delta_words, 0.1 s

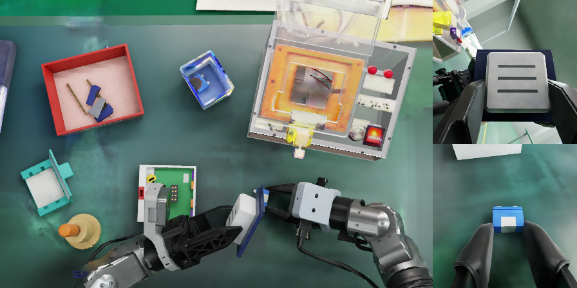R 95 848 42, -86 47 21, 23 0 97, 25. L 34 723 7, 89 -27 36, -8 -88 -47, 50. Camera 859, 1 99 15, 100 -1 0

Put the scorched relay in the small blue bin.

R right 0 tipaway 0 close 25 L right 0 close 41
